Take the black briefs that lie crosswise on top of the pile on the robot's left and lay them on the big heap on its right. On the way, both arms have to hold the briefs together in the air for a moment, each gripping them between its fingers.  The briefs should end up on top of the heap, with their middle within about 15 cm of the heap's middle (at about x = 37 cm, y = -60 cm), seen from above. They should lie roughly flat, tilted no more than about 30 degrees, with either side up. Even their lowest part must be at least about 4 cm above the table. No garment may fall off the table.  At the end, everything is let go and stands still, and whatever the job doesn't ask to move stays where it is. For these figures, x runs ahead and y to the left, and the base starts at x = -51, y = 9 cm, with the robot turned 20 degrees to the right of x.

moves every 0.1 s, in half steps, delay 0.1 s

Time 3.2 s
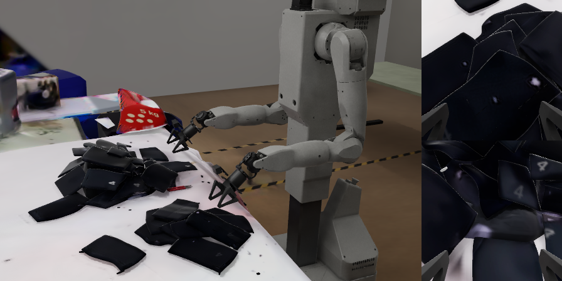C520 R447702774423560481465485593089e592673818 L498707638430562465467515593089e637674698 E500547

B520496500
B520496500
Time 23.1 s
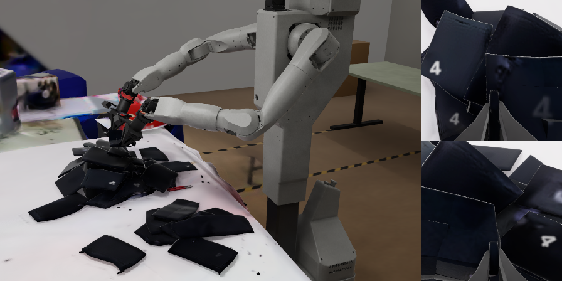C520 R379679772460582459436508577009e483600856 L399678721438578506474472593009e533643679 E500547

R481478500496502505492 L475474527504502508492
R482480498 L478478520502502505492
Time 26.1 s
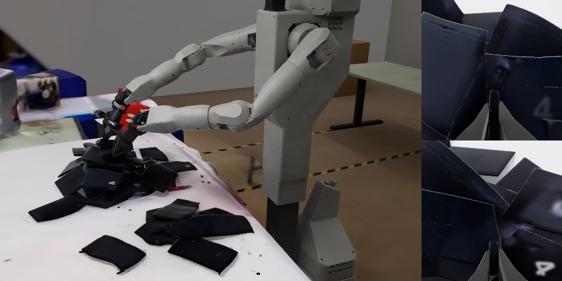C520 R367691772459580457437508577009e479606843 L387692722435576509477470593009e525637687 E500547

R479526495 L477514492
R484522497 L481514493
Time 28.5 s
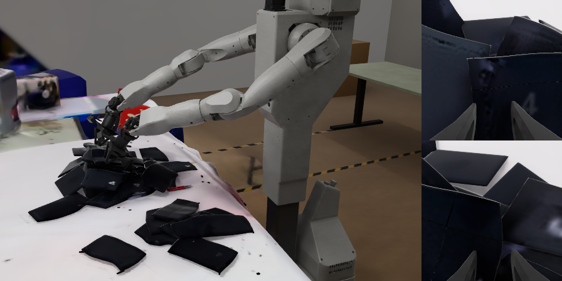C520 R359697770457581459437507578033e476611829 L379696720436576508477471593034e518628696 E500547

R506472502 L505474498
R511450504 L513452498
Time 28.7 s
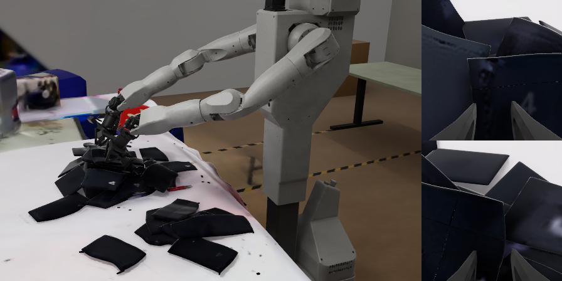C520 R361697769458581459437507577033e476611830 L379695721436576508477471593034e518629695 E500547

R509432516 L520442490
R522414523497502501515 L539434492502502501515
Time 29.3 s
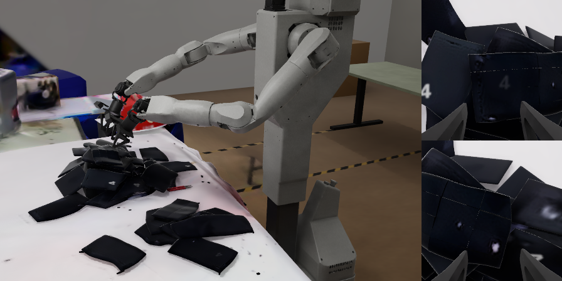C520 R370678772458581459437507577054e480602850 L390675721435576508477470593055e528638681 E500547

R522462516499502502506 L529474497500500500506
R511476506 L515484499
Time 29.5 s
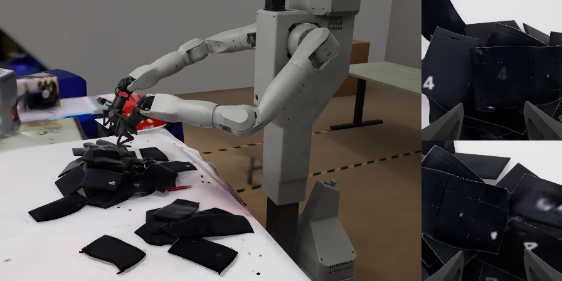C520 R372675775458581459438507578060e482601855 L394673721435576508477470593061e530640679 E500547

R504488499 L507494498
L503502497
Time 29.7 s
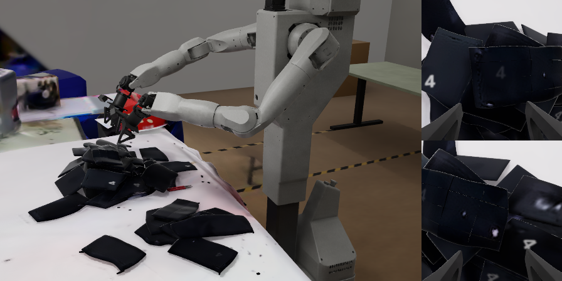C520 R373672775457581459438507578062e483600857 L395671722435575509477470593062e531640678 E500547

L501504496
L501504496
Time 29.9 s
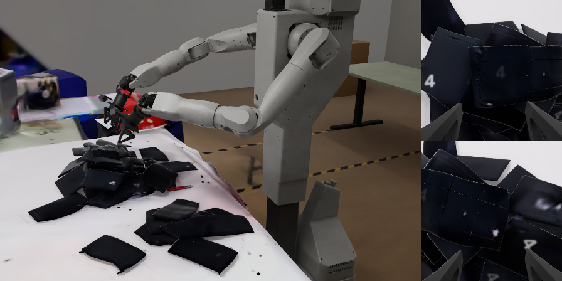C520 R374672775457581459438507578062e483600857 L395671722435575509477470593062e531641678 E500547

hold
hold
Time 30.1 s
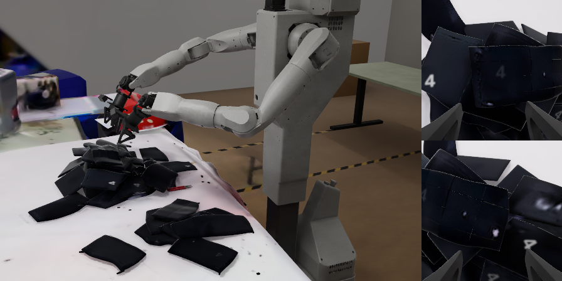C520 R374672775457581459438507578062e483600857 L395671721435575509477470593062e531641678 E500547

hold
hold
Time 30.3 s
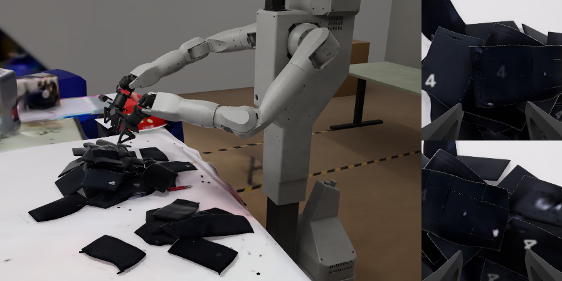C520 R374672775457581459438507578062e483600857 L395671721435575509477470593062e531641678 E500547

hold
hold
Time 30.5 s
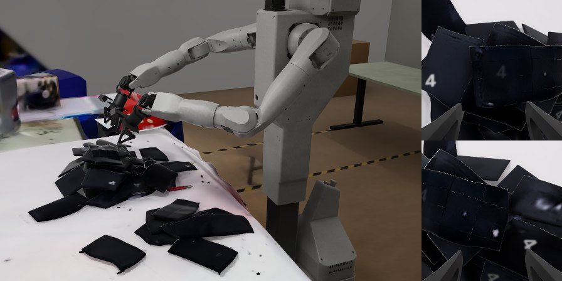C520 R374672775457581459438507578062e483600857 L395671721435575509477470593062e531641678 E500547

hold
hold
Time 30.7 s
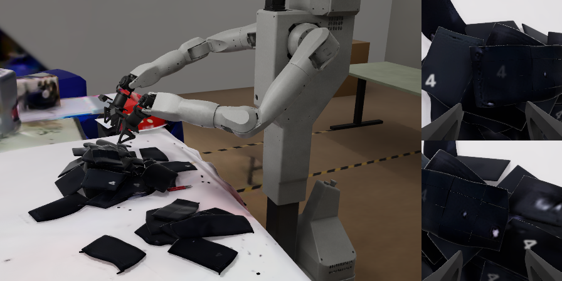C520 R373672775457581459438507578062e483600857 L395671721435575509477470593062e531641678 E500547

hold
hold
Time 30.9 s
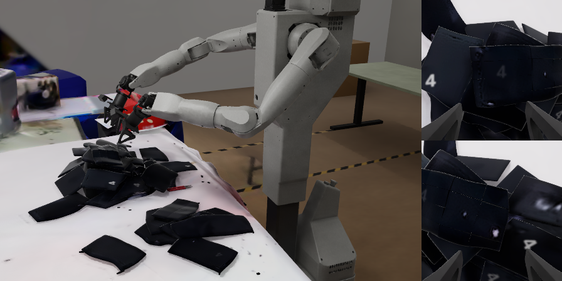C520 R373672775457581459438507578062e483600857 L395671721435575509477470593062e531641678 E500547

done
